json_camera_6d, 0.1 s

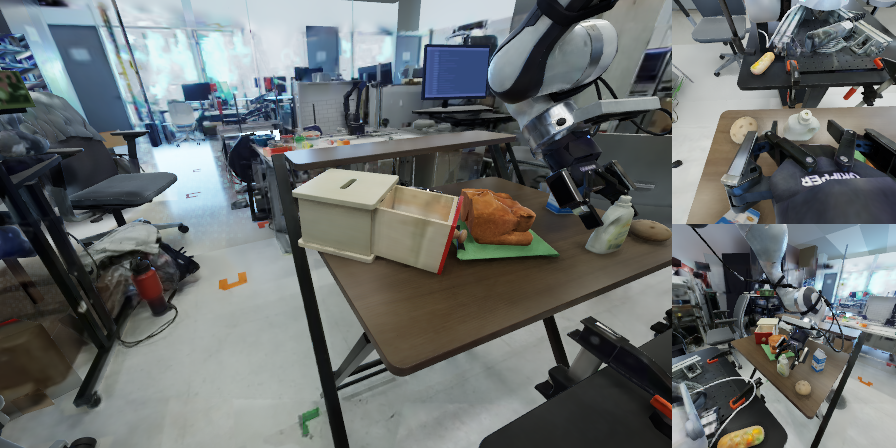R 458 -2 445, 27 91 -32, -94 18 -29, 87. Camera 268, -4 -89 -45
{"arm": {"position": [0.458, -0.002, 0.445], "rotation": [0.210, -0.376, -0.903, -0.940, 0.178, -0.293], "gripper": 0.087}}

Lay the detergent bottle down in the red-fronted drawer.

{"arm": {"position": [0.455, 0.000, 0.446], "rotation": [0.186, -0.349, -0.919, -0.950, 0.173, -0.259], "gripper": 0.087}}
